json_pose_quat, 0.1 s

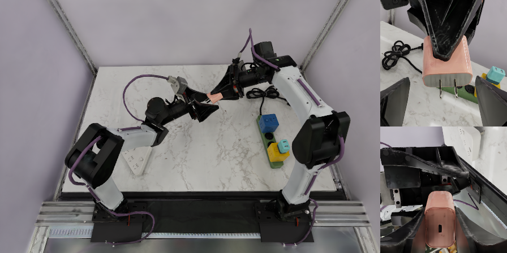R 359 -59 271, 6 90 -44, -15 -43 -89, 27. L 343 -39 250, 39 -89 21, -90 -33 30, 69. Camera -111 15 855, 50 3 -87, 1 -100 -3
{"right": {"position": [0.359, -0.059, 0.271], "rotation": [0.528, -0.845, 0.081, 0.014], "gripper": 0.027}, "left": {"position": [0.343, -0.039, 0.250], "rotation": [0.520, 0.573, -0.258, 0.579], "gripper": 0.069}}

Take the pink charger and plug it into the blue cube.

{"right": {"position": [0.356, -0.083, 0.255], "rotation": [0.469, -0.881, 0.061, -0.012], "gripper": 0.000}, "left": {"position": [0.327, -0.001, 0.254], "rotation": [0.521, 0.558, -0.259, 0.592]}}
